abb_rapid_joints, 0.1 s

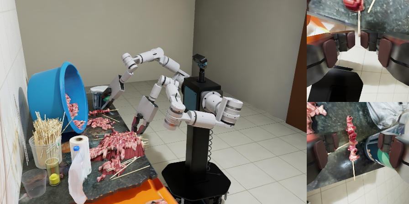R joints 33 100 124 42 -67 77 31, 696 -334 882, 47 -51 -72, -8 -84 54, 101. L joints -16 90 -11 -96 -83 95 -115, 525 49 758, 40 -12 -91, 25 -94 23, 21. Torso joints 10. Base. Head 0 26. Camera 884 1755 1640, -26 -90 -34, -96 28 0
T_ROB_R: MoveAbsJ [33.4,100.1,124.0,41.5,-66.5,77.4,30.7], vmax, fine, tool0;
T_ROB_R: g_MoveTo 101.0;
T_ROB_L: MoveAbsJ [-16.0,90.0,-11.4,-96.3,-82.7,94.9,-115.3], vmax, fine, tool0;
T_ROB_L: g_MoveTo 21.4;
Set_torso [10.1];
Set_base [0.0,0.0,0.0];
Set_head [0.0,26.3];

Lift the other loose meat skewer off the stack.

T_ROB_R: g_MoveTo 100.9;
T_ROB_L: MoveAbsJ [-16.3,91.1,-10.6,-97.0,-82.0,95.2,-116.9], vmax, fine, tool0;
T_ROB_L: g_MoveTo 13.2;
